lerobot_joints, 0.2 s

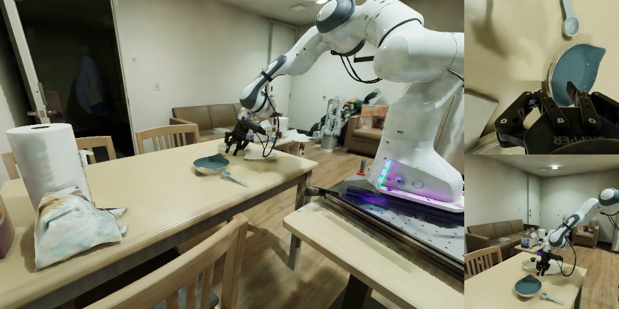R joints -30 55 35 -105 -1 156 6, 646 111 75, 8 46 -89, 19 87 46, 44. Camera -137 706 406, 75 -58 -33, -61 -79 0
{"j1.pos": -29.9, "j2.pos": 55.1, "j3.pos": 34.6, "j4.pos": -105.2, "j5.pos": -1.5, "j6.pos": 155.5, "j7.pos": 5.7, "grip.pos": 50}

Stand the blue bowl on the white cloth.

{"j1.pos": -25.8, "j2.pos": 60.0, "j3.pos": 31.9, "j4.pos": -101.0, "j5.pos": -2.1, "j6.pos": 158.3, "j7.pos": 6.3, "grip.pos": 50}
